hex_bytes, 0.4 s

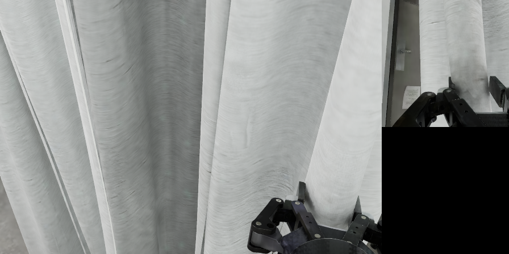R 139 417 244, 24 46 85, -96 1 27, 48. Camera 1814, 0 77 63, 100 0 0

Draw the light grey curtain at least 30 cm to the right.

8017EF7FF800800800D47
